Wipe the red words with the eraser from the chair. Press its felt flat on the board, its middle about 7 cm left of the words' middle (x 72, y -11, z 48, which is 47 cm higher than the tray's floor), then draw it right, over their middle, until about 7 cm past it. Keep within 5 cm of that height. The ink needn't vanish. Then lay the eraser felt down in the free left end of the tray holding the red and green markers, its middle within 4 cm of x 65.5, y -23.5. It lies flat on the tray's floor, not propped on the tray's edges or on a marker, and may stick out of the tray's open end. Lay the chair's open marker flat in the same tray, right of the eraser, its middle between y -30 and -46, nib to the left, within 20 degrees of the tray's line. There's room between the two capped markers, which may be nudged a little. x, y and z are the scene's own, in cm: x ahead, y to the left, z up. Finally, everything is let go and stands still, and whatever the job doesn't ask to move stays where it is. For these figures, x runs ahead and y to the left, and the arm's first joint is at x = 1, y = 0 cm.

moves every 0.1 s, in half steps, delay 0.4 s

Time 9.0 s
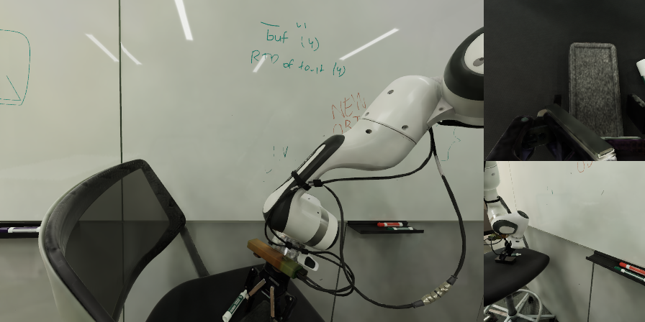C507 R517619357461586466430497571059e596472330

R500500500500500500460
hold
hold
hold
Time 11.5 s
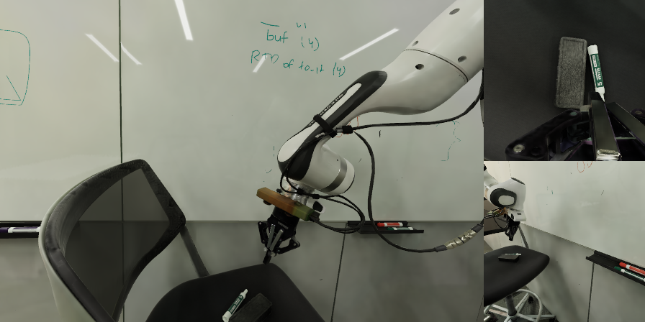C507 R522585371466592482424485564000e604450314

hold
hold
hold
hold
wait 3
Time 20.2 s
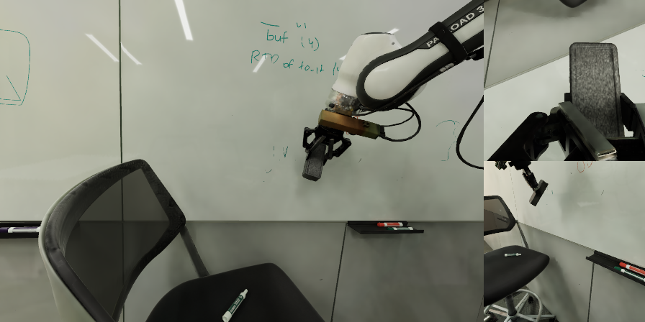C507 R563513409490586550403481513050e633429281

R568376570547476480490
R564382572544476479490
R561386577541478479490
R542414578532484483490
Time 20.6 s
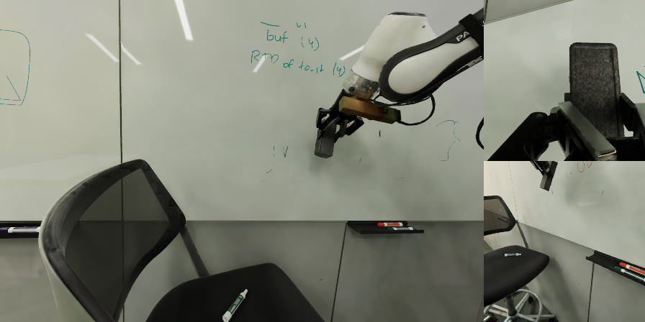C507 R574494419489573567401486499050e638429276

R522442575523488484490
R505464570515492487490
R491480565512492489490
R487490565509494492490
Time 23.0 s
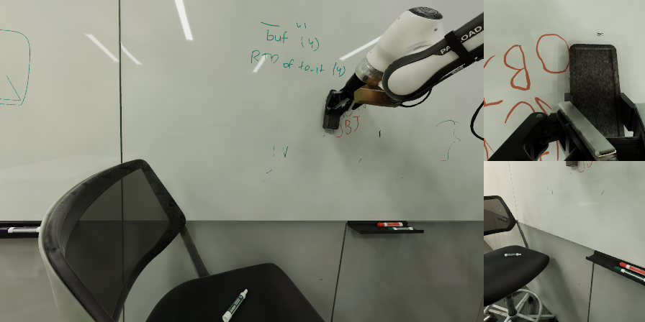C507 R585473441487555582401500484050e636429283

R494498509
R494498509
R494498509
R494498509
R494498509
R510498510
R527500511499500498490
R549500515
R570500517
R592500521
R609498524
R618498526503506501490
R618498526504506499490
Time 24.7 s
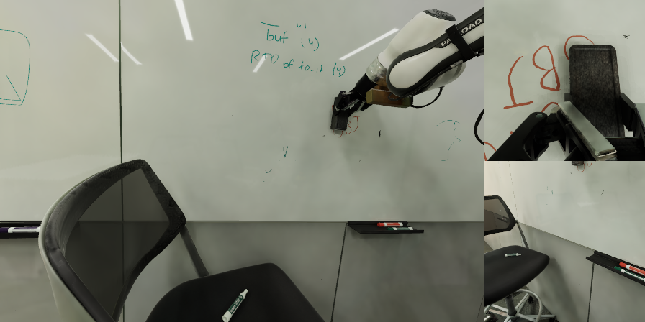C507 R597474443486557581402500483050e638429282

R581494522504504499490
R561494518504504499490
R555494516504506499490
R550494516504506499490
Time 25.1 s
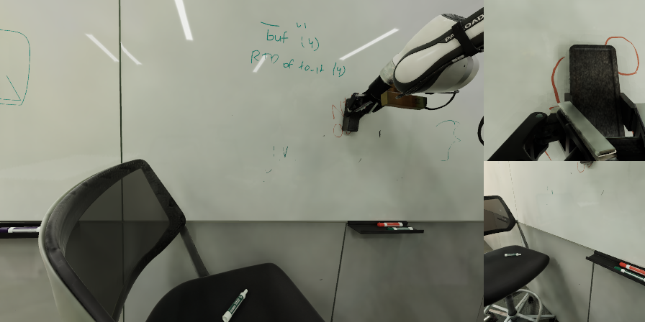C507 R609474445485557581402500482050e640429282

R547494516506504501490
R545494515
R542494515
R542492515504504499490
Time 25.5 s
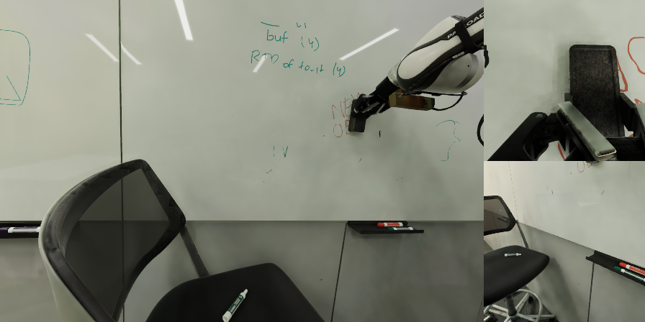C507 R615474446486557581402501483050e642429282

R545492515504506499490
R542492515504506499490
R534492513504506499490
R525492512
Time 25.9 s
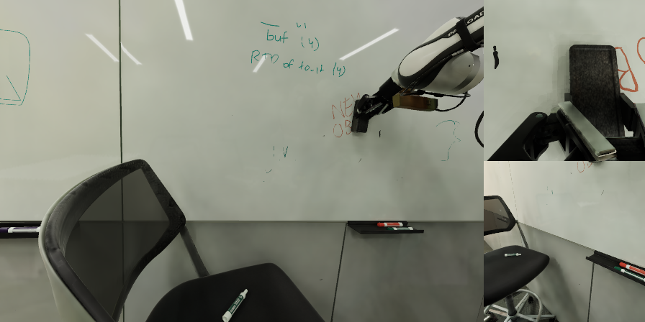C507 R617474446485557581402500482050e642429282

R518492512
R515492511
R514494510
R514494510
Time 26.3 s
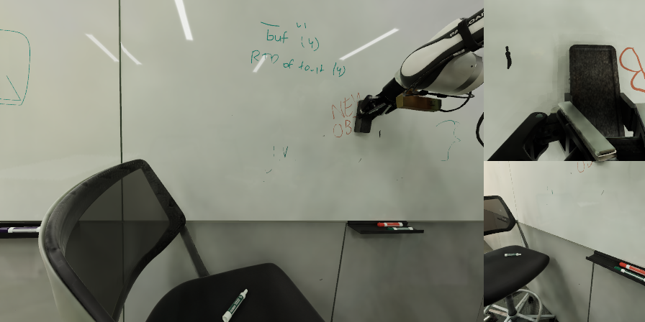C507 R620474446486557581401500483050e642429282

R512494511
R511494509
R511494509
R511494509
R511494509
R511494509
R511494509
R511494509
R516502484
R518512459
R521526435501504502490
R520538413497504507490
R514558405489508515490
R507570405482512523490
R504582422474516530490
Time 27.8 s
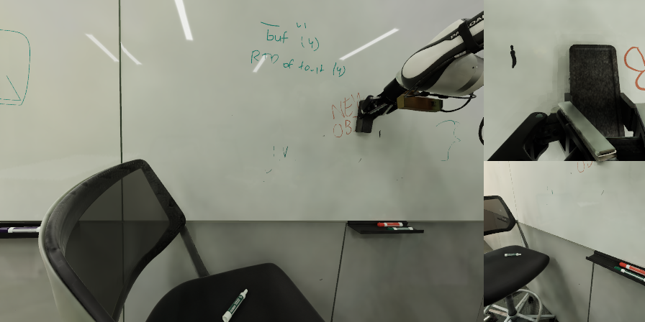C507 R623475446488555582401502485050e643429281

R502592440470520533490
R503598454466524538490
R503602466462526541490
R502604474461526542490
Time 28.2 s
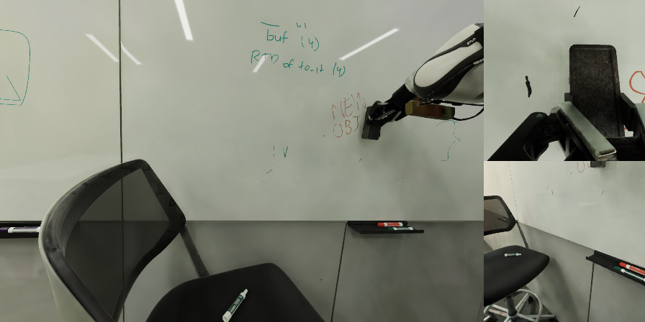C507 R626483439489559580401494490050e645429277

R501606480461526542490
R497604485461526542490
R498600490460526540490
R497596492460524540490
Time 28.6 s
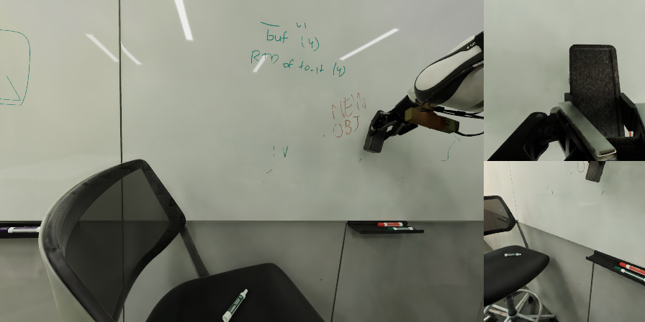C507 R629496436487567573403476505050e645429279

R497594495460524540490
R497594495462522541490
R498594497462522541490
R498596497461522539490
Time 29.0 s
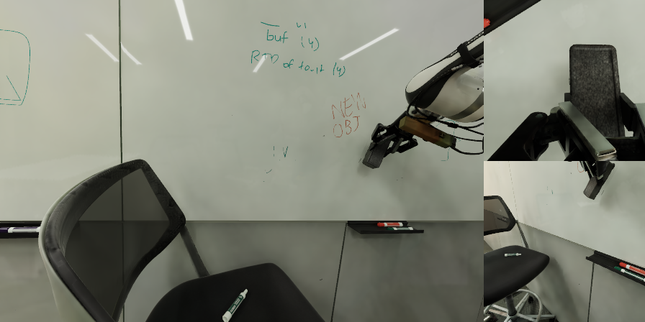C507 R630511435482576563412460524050e642430285

R498596497461522539490
R499596498461522539490
R502596499462524541490
R503594498461524542490
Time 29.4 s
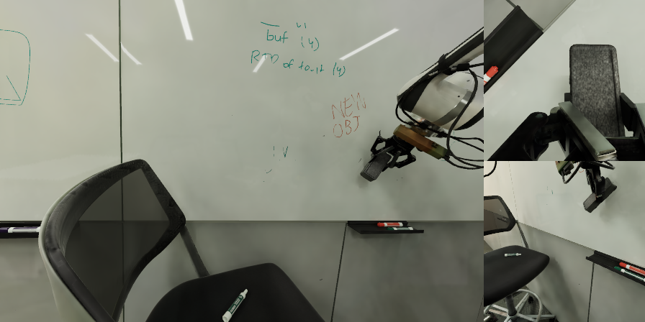C507 R632524436474581552425449542050e636432293

R502594499461524542490
R502592499460526545490
R497592499460528545490
R496590501460528545490
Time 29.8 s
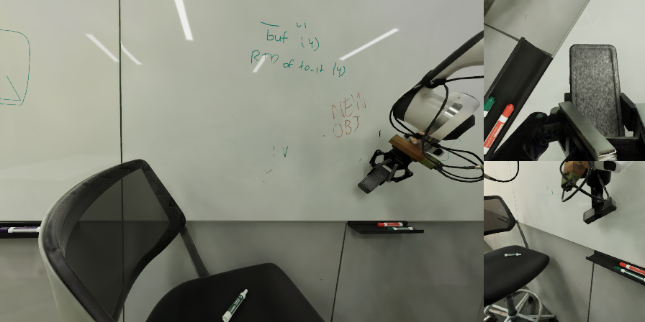C507 R633538436465583543440445559050e631436304

R494590499460528545490
R493588500460526545490
R492586503462526543490
R489578505467522537490
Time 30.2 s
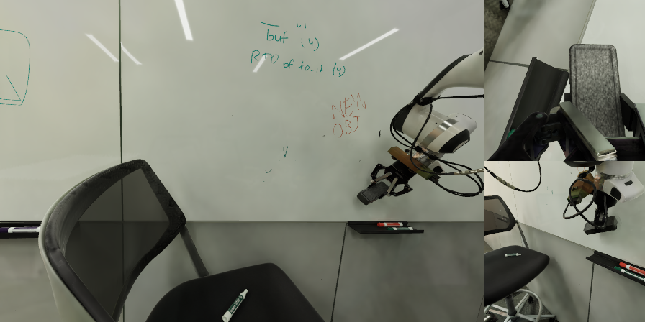C507 R636552437455582535459447574050e629443316

R487566506474516530490
R483552507480512524490
R480528502485508520490
R478516500490506517490
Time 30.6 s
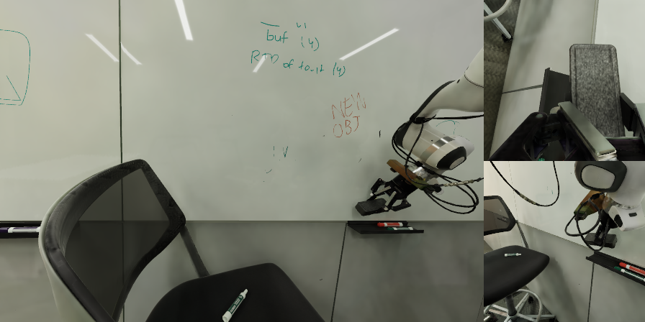C507 R638566438446579529477453585050e629452326

R478508500491504516490
R479506498490504514490
R481504496492502513490
R482504495492502513490
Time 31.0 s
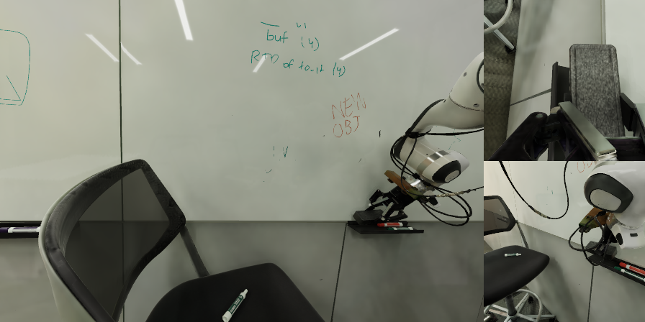C507 R638576440443578527482456588050e630459333

R482504495492504513490
R484504494493504515490
R483504493493504515490
R484498491492502513490
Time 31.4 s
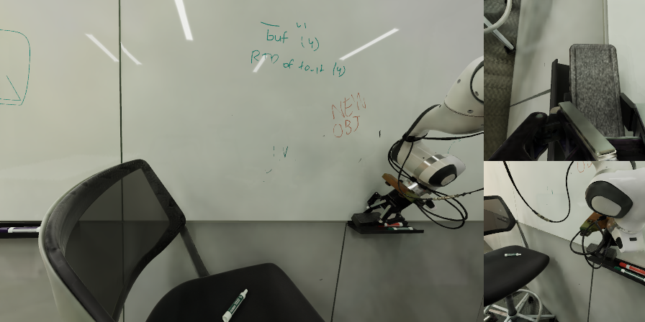C507 R637579442443578526482457588050e630461335

R483492490494502512490
R483486490494502512490
R482484488495502513490
R484484487495502513490
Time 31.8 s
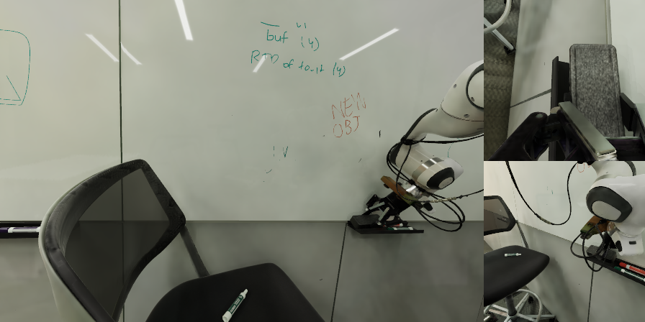C507 R637581442443578526483457589050e630463336

R484484487495502513490
R486484487494502512490
R492484491496502508490
R493484493496502505490
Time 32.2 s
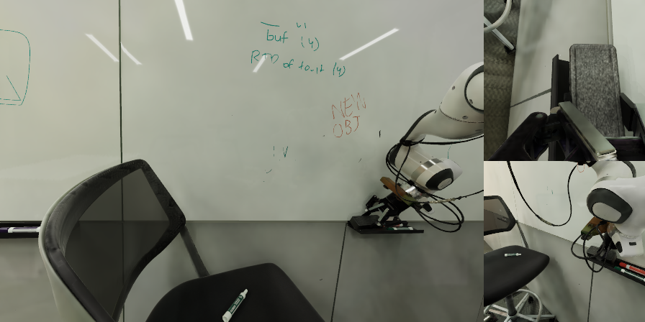C507 R637582442442577526483457589050e630464337

R494488495
R495492493
R497496492
R500502490
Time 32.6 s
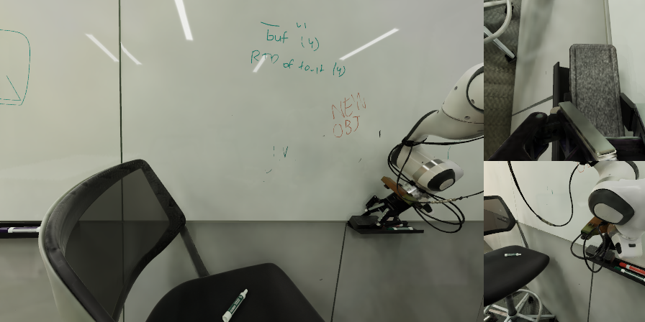C507 R636581442439575525485458590050e631463337

R502504489
R503504491
R503504493
R502502496
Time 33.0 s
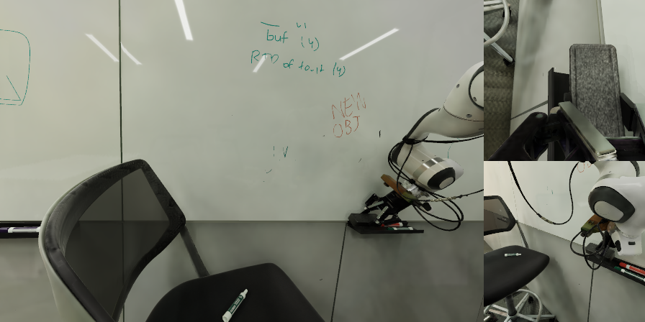C507 R635579442438574525487458590050e632463336

hold
hold
hold
hold
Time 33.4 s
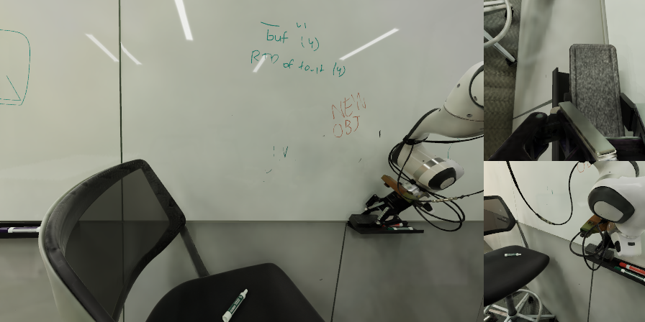C507 R635580441439575524486459590050e632463336

R503508501
R503514501
R504520499
R506526501
R507524503
R507522507
R508518509503498498515
R508516512503498498515
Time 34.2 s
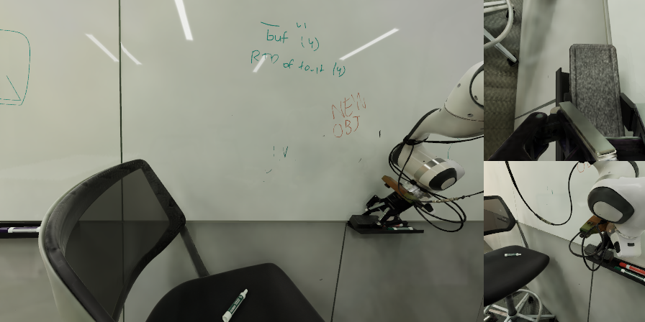C507 R635580440438575524486460591050e632462336

R507516510503498498515
R507516510503498498509
R507516510
R506514513
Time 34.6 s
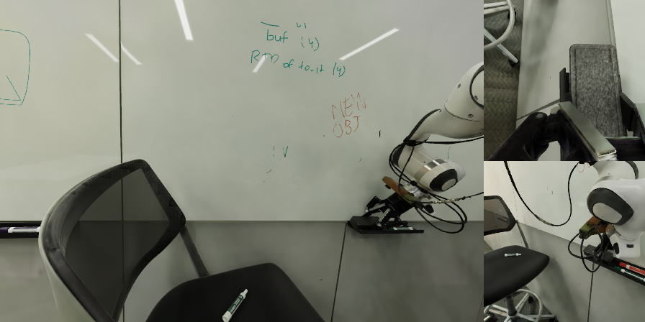C507 R635581439438575524486460591056e632463336

R505510514
R502504513
R500500510
R497498507
